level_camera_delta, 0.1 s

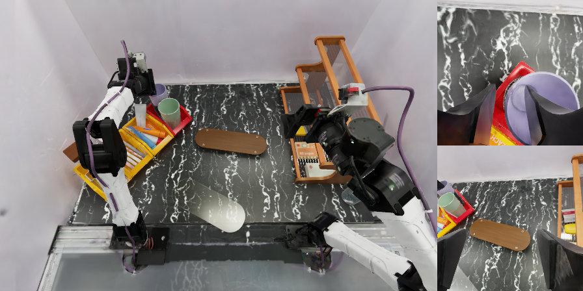R 206 469 368, -24 13 96, 95 25 20, 90. L -304 691 693, 3 60 80, 100 -9 3, 32. Camera 849, -2 86 51, 100 2 0

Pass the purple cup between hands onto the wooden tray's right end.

R500500500 L500500500500500500496
